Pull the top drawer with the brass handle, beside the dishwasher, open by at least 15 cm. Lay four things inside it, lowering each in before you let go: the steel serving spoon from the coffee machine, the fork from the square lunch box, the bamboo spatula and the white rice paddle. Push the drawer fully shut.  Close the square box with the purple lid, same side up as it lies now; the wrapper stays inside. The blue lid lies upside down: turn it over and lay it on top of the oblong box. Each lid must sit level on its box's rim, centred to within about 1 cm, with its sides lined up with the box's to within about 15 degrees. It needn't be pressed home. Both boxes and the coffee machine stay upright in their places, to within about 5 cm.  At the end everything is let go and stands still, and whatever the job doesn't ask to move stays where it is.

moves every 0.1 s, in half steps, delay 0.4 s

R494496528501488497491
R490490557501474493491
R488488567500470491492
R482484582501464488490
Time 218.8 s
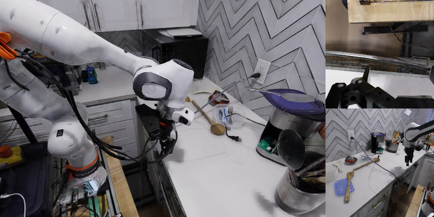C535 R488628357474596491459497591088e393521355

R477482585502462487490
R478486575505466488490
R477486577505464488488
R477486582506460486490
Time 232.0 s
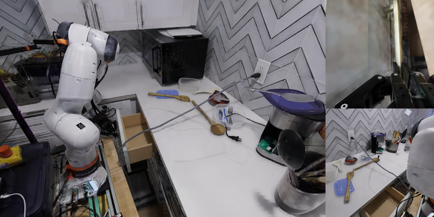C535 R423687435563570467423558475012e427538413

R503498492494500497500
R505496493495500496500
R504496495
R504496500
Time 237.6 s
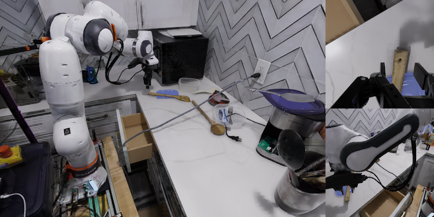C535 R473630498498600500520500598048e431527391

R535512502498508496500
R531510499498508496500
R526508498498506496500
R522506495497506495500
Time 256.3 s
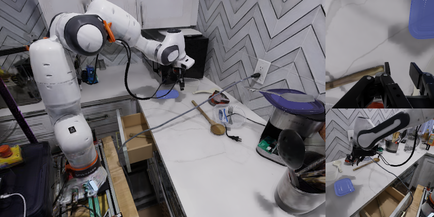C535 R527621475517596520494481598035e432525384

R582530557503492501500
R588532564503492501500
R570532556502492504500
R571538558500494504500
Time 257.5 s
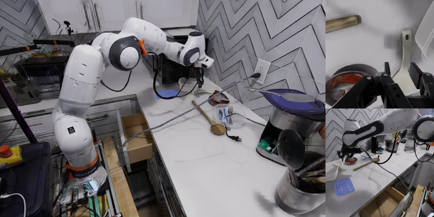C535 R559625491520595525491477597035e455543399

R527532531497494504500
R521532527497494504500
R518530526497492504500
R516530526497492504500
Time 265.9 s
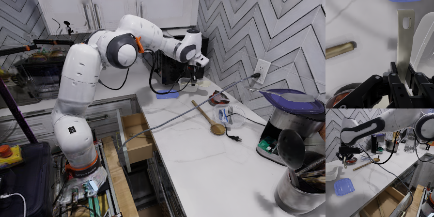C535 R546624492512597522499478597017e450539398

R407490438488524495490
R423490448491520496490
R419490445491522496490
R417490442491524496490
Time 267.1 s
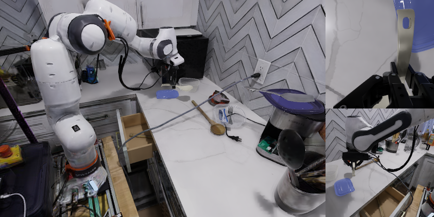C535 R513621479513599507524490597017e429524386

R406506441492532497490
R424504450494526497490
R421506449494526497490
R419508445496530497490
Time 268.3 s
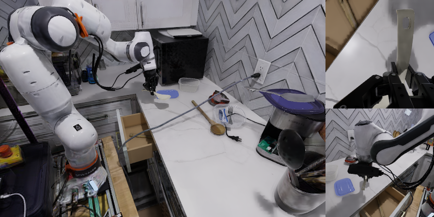C535 R480626466510599497555497583017e412520373

R407520452500536500490
R424514459500530500490
R423514457502530499490
R420516456502532499490
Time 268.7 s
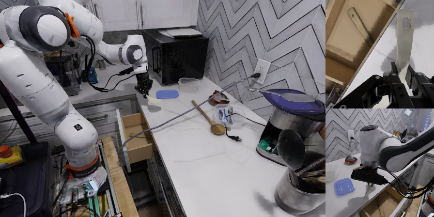C535 R470630462509599495566498575017e408519369

R411522452502536499490
R428516458501530497490
R440534459501526497490
R449550459501526497490
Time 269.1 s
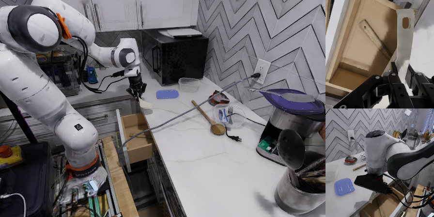C535 R459633459506600493575500566017e403519365

R450568461503526496490
R465554471503520496490
R481564476503514494490
R495572482503510494490
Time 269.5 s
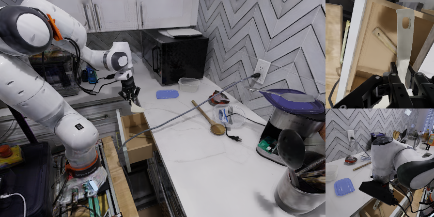C535 R447638454504600491583501555017e399520362

R502590483503508494490
R506574486502506495490
R519578481498496492490
R529578478496486488490
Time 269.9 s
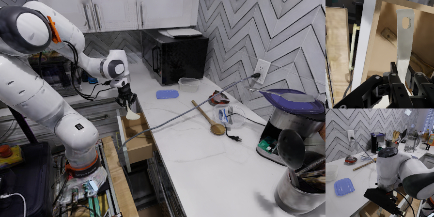C535 R443647450504600491587501550017e399520363

R529572478496484488490
R532578474494474485490
R534580471493466483490
R540584468493460483490
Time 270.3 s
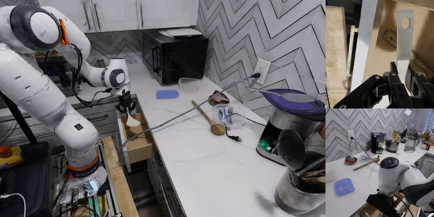C535 R444658448506599490585499552017e403520369

R536586465494458485490
R523566474498470492490
R511562483501476502490
R507556492505480509490
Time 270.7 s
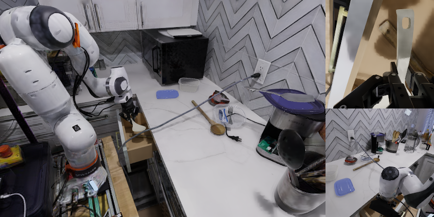C535 R449667444515598488577496564017e408520375

R508552494507482510490
R507542496506488508490
R505536497507490510490
R503532501507492510490
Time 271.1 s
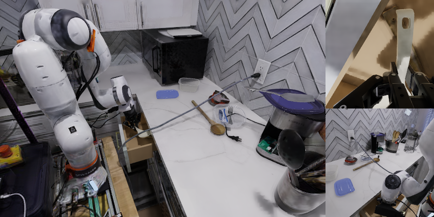C535 R454677440521597488564496577017e417522382

R504528503508494511490
R504526500506494511490
R504524500506492511490
R504524500506492511490
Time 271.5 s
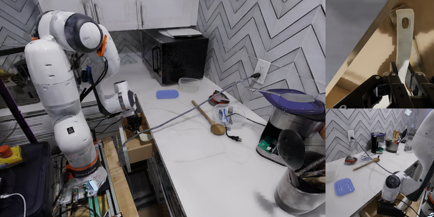C535 R455683439517598491558498582017e425524386

R503524501507492510490
R503518501506492508490
R500514500505494506490
R500508500505496504490
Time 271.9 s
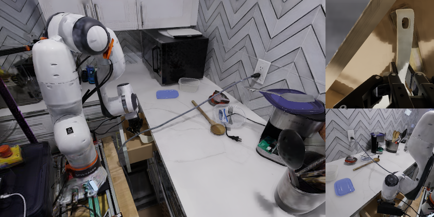C535 R456687439512599493555499583017e430525388

hold
hold
hold
hold
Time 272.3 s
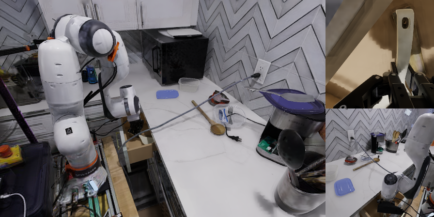C535 R456689438509599494554500584017e434527388

hold
R498500496
R496500497
R496498497
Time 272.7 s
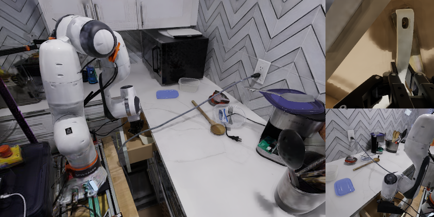C535 R456689439508600495553499585017e434527389

R496498497
hold
hold
hold
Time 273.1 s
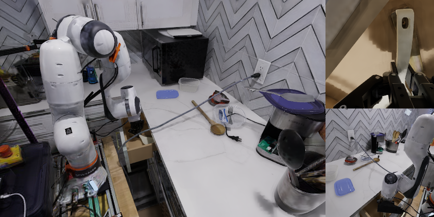C535 R456689439508600496553499585017e435527389

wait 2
R502498499499500498514
R502498499499500498512
R502498499499500498512
hold
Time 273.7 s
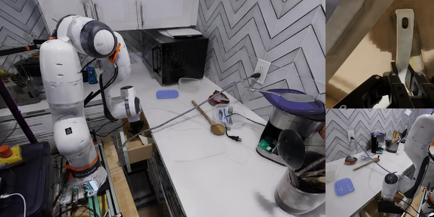C535 R456690439508600496553499585017e435527389

hold
hold
hold
hold
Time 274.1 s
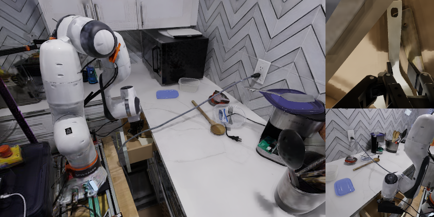C535 R456690439508600496553499585029e435527389

hold
hold
hold
R496468500500502491500
R491434500500502482500
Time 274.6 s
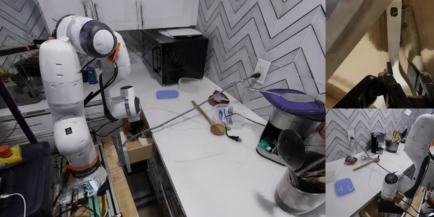C535 R456689439508600496552499585029e433526388

R484414499500502482500
R481402499500500487500
R479386495499494494500
R480376492498490501500
R476360497501486511500
R474350502503482519500
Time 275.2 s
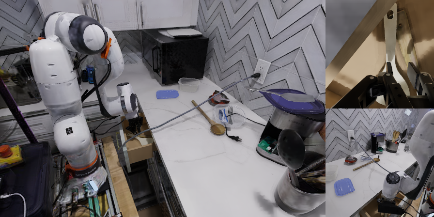C535 R455683440512599496554496584029e425524384

R484344508505480522500
R492342515507478526500
R523348522507482521500
R547358525506484520500
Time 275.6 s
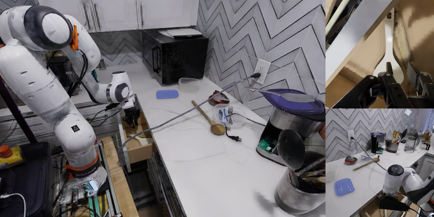C535 R452666440512599495552498586029e406520370

R578376524505490513505
R599394525503494510505
R616406523501496506507
R628414521
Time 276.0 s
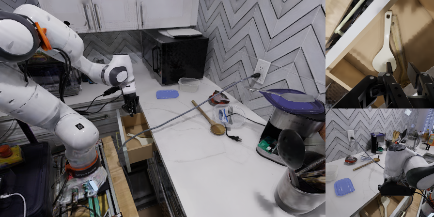C535 R453643441504600498545500589029e396521353

R636418521497498504505
R638420522496498502500
R643420522496498502506
R644420521495498503500
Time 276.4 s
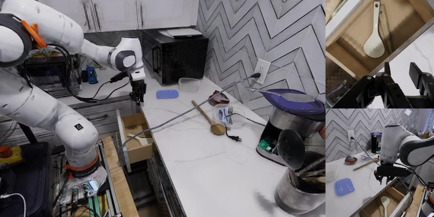C535 R468624443503600502544497590037e396521351

R646420516495498503506
R648422510496498500500
R647424500
R646428489496498500500
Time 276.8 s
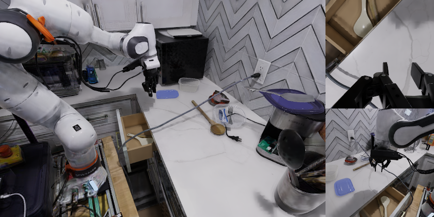C535 R484612444505600503545495589042e401520356

R630438481
R617448477496498502500
R602458476
R579474483496496502500
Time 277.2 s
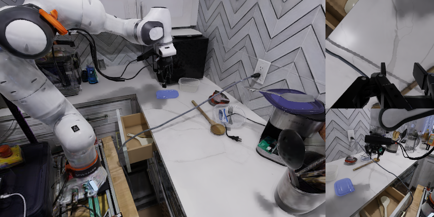C535 R503598443507600503546494589046e408519362

R575476479
R575476472496496502500
R582472463497496499500
R570480470
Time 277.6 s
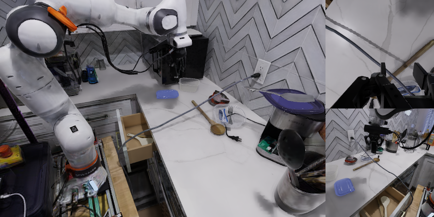C535 R520588437509600503548493588046e414519366

R570482465
R570482461496496502500
R577478453
R565484464496496502500
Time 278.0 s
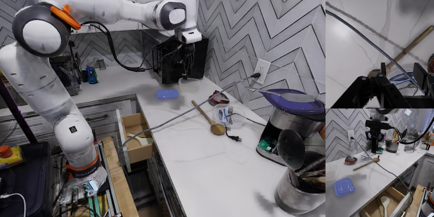C535 R529582432511599504548491587046e417520368

R565484461498496501500
R566484458
R573480450498496501500
R564488462
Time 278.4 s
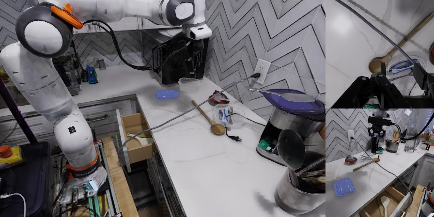C535 R535578425513599503549491587046e419520368

R566488463499496503500
R569488464501496502500
R577484457
R566490467
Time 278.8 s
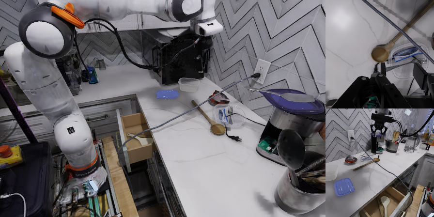C535 R543574417515599503549490586046e422520369

R575492470502496504500
R585496473
R595496470501496502500
R583504481501494502500
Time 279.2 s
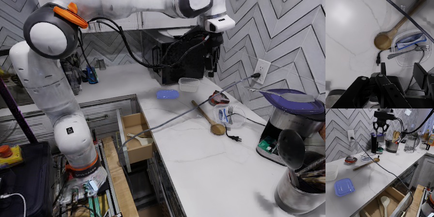C535 R551569407517599502550489586046e426521370

R588510487502494504500
R597516494502494504500
R604518495502494504500
R593520496500494504500
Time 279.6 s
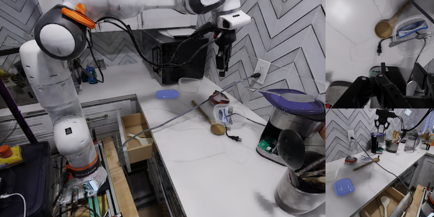C535 R560566401518598502551488585046e433523372

R587524502500494504500
R579526508500492504500
R573526514500492504500
R566526513500492504500
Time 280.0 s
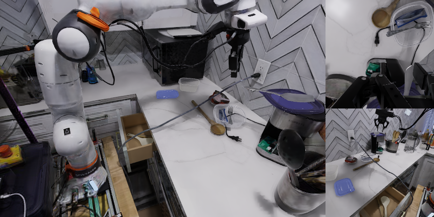C535 R569566398519598503551488585046e440526374

R558526512502492504500
R551526511502492504500
R544524511502492504500
R541524510502492504500
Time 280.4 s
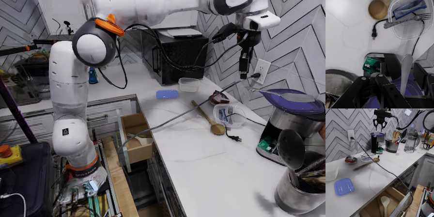C535 R577567398518598503552488585046e450531377

R540524511502492504500
R539526509502492504500
R532526510502492504500
R526526511502492504500
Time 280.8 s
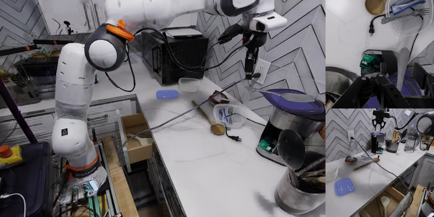C535 R582568398518598502552488585046e456535378

R522526511502492504500
R517524511502492504500
R515524510502492504500
R514524509503492505500
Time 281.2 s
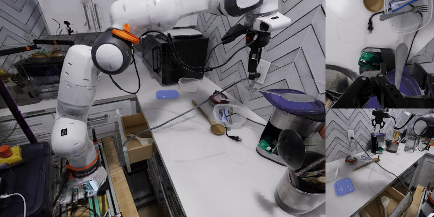C535 R585568398519598502552489585046e459538379

R515522508502494504500
R514516504
R508508503
R502500504
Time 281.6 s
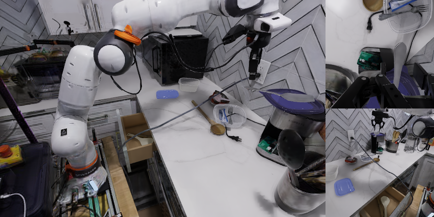C535 R586569398518598502551489586046e460539379

R496494505
R495492503
R496496500
R495500498
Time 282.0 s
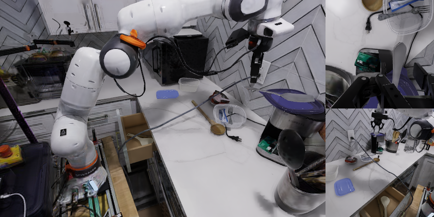C535 R588572399517599503549489587046e463542379

R495502498
R495502498
R496502500
R496502500
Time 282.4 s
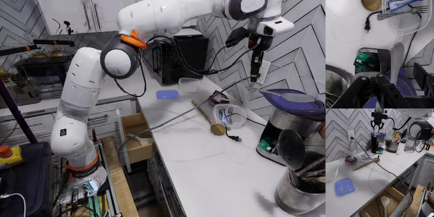C535 R588571399517598503549489587046e464542380

R496502500
R498520501503504501500
R502536504503506501500
R507552505502508499500
R512558510504510498500
R513562511503512496500
R511560512503512496500
R508540511500510496500
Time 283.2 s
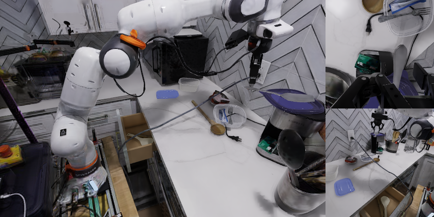C535 R587574399515599503549489586046e463541379

R504520507500508496500
R505502504500506496500
R505494502500504496500
R507492501499504494460
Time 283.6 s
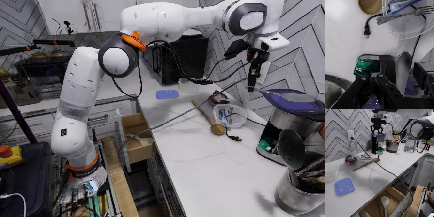C535 R589584400515599504553489584046e462541380

R507496501499504494460
R504498500500504496460
R502500499498502496467
R503500496497500499475
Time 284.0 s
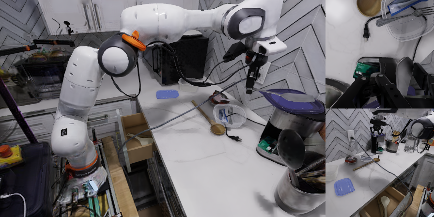C535 R589585400515599504554488583043e461540380

R502500495497500499475
R503500496497500499475
R503500496
hold
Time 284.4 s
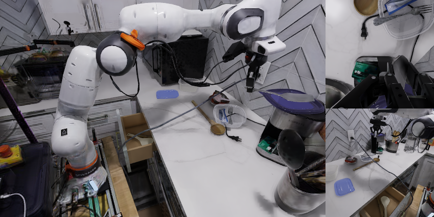C535 R589585401517599505555487583026e461539380

hold
hold
R496472497
R489446497
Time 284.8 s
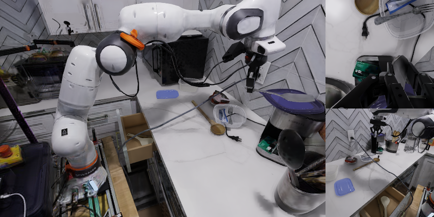C535 R589585401517599504555488583026e460539380

R468420490
R442402485
R448424487
R460452492
R476484497
R486504498499500507490
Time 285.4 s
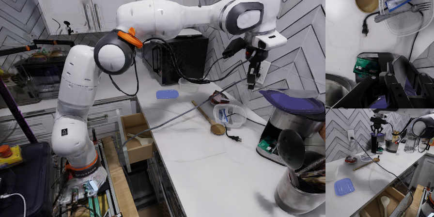C535 R587577399519598504554487583026e458537379

R489512501499500507490
R491508500498500505490
R496504502
hold
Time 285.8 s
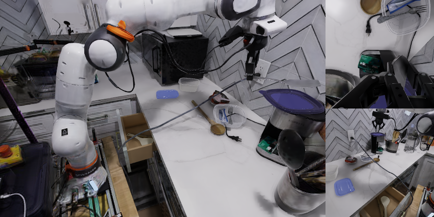C535 R584570398519598504554486583026e455535378

hold
hold
R504496500
R504496500
